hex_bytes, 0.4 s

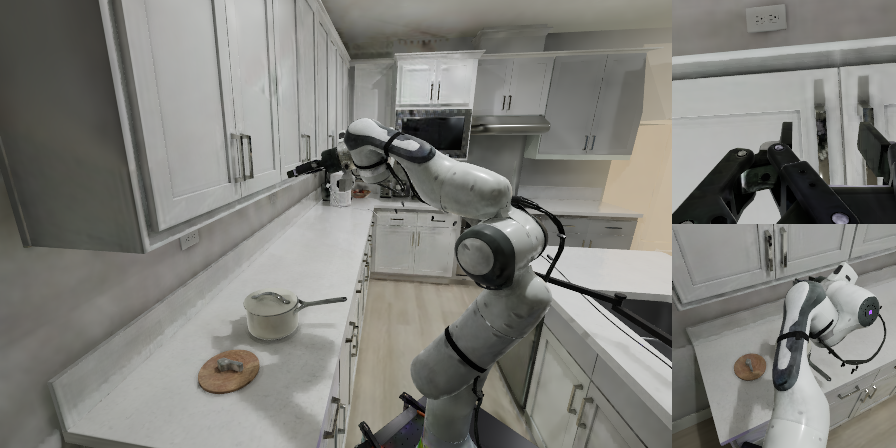R -137 117 1006, -91 33 24, -27 -7 -96, 50. Camera 723, 0 27 96, 100 0 0

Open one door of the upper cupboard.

6A9896B077867907A86BF
